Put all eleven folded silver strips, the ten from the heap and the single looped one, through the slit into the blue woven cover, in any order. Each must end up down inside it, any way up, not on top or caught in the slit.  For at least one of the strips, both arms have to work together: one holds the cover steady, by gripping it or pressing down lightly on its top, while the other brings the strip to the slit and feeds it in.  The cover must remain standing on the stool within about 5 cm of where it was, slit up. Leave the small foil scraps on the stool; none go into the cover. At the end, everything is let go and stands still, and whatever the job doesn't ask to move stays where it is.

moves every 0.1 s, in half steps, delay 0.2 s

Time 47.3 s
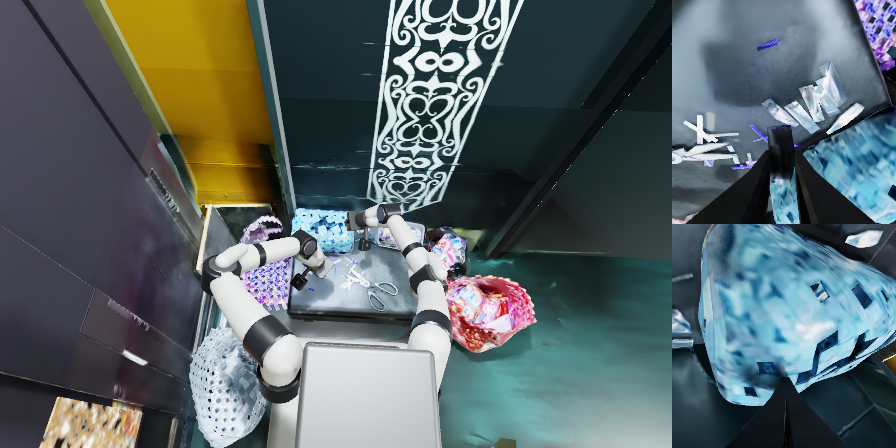C560 R507810432444577530418455464000e560744347 L484813391508597523422491562018e430713339

L497460554537476484500
L495466554537476484500
L495474554537476484500
L495482552535476484500
L497486552535478486500
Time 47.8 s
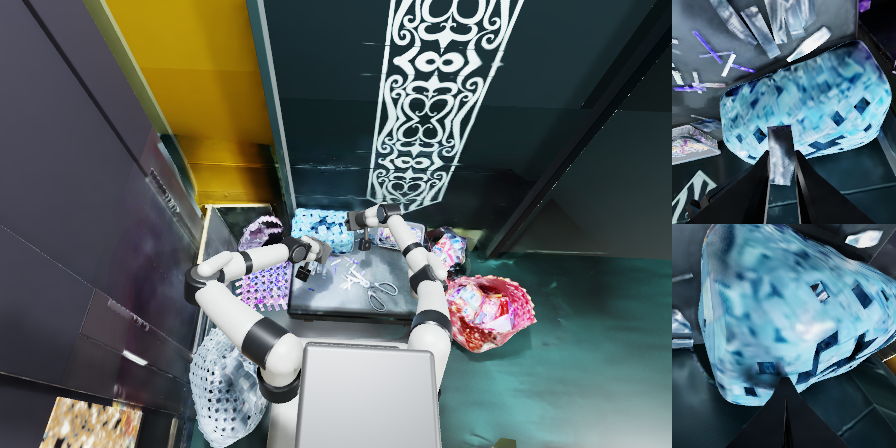C560 R507810432444577530418455464000e560744347 L484801406512581557409486539018e423711333

L499488554537478484500
L501492554537478484500
L501498554535478484500
L503502556535478484500
L503506556535480484500
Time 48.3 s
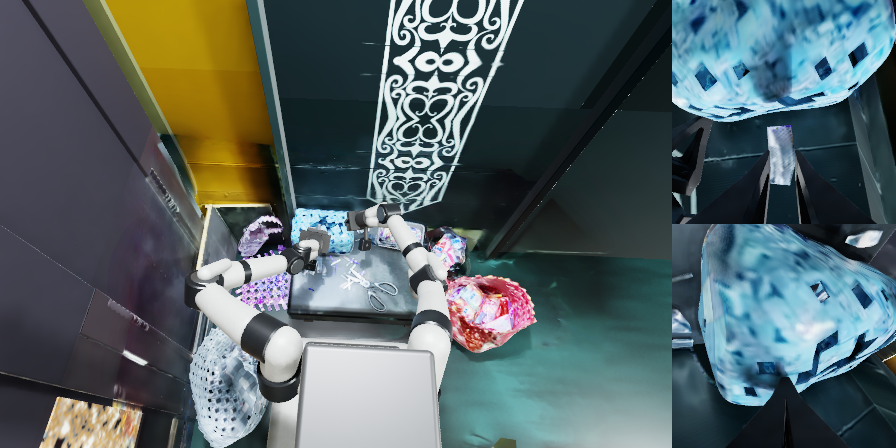C560 R507810432444577530418455464000e560744347 L483797420506556582402490515018e421719333

L506514542529484486500
L506516530523486489500
L509530512514492493500
L506544500506498498500
L504544492
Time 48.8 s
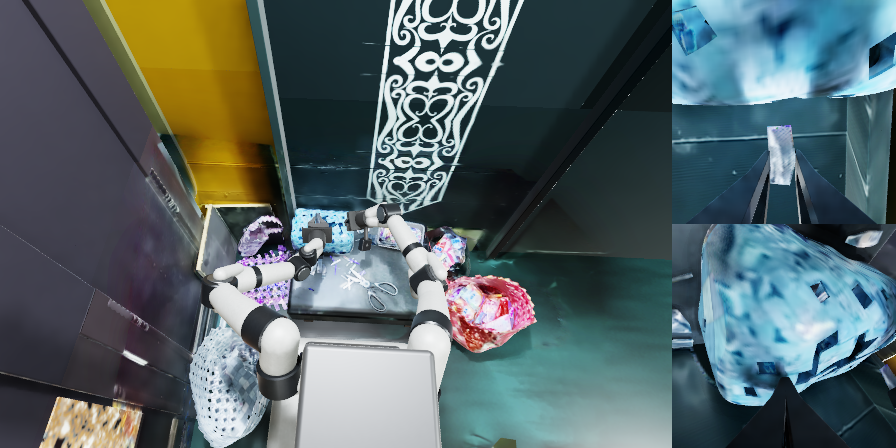C560 R507810432444577530418455464000e560744347 L482798432497533594400499497018e425733338

L503534490
L506516494
L506506498
L504502500
L504502500
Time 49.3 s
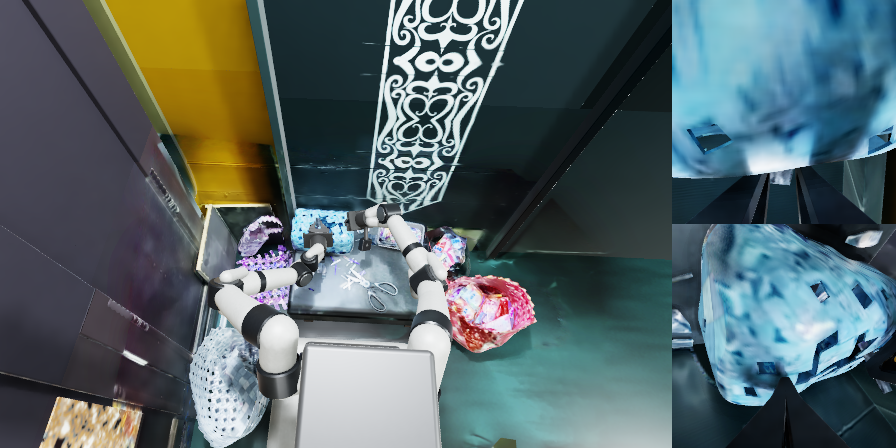C560 R507810432444577530418455464000e560744347 L483805431496532595400499496018e427738338

L504502498
L504502498
hold
hold
L502500500500500500514
L502500500500500500511
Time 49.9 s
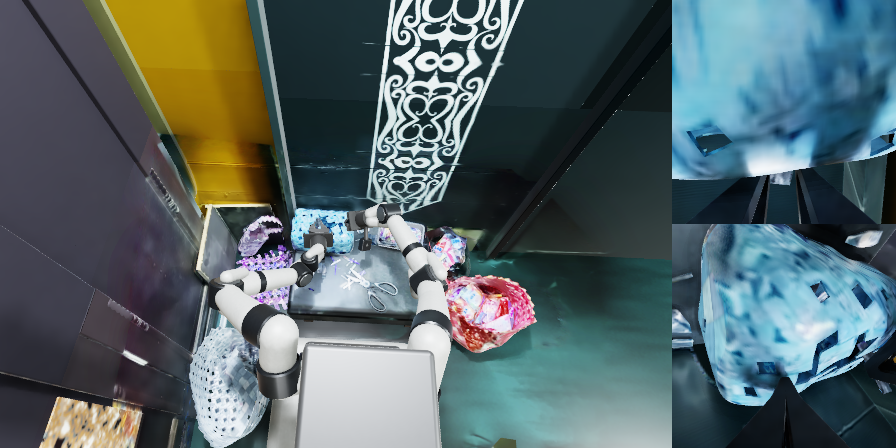C560 R507810432444577530418455464000e560744347 L483805431496531595400500496018e428739338

L500500500500500500506
hold
hold
hold
hold
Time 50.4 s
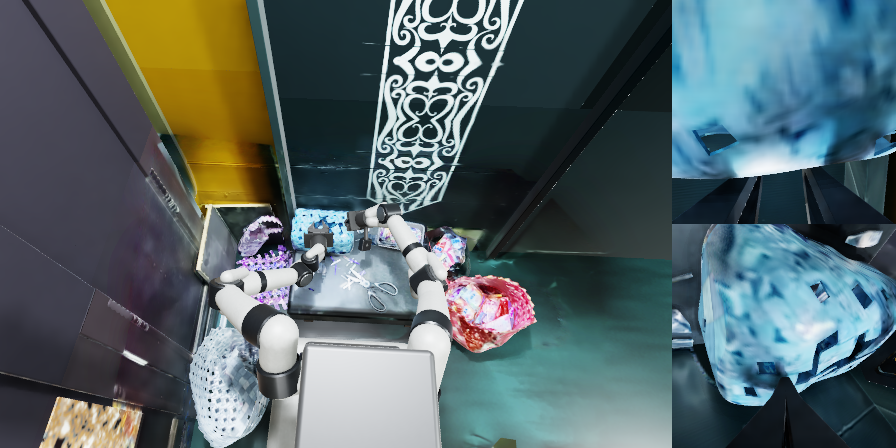C560 R507810432444577530418455464000e560744347 L483805431496531595400500496028e428739338

hold
L501498484490500501500
L502496470482500499500
L507494446464502500500
L500494432454502503500
L500496424448502503500
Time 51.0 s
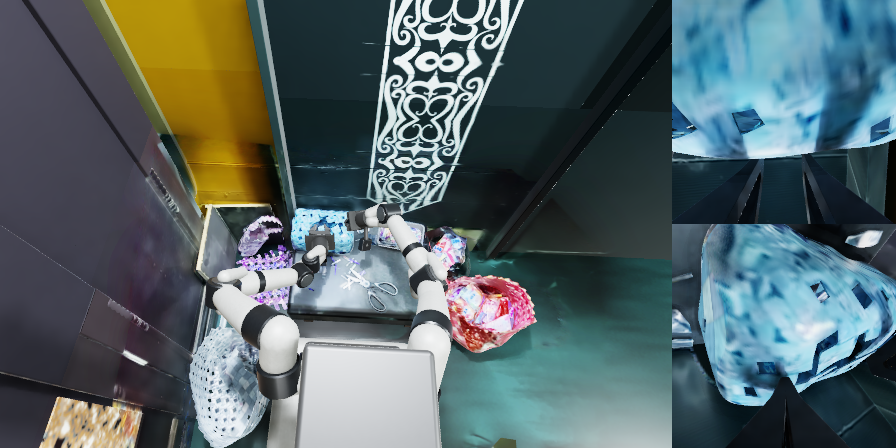C560 R507810432444577530418455464000e560744347 L485805427498540591400501497028e426735338

L500502424444502501500
L502510428442502501500
L506512436446504501500
L511522441446504499500
L509534441444504499500
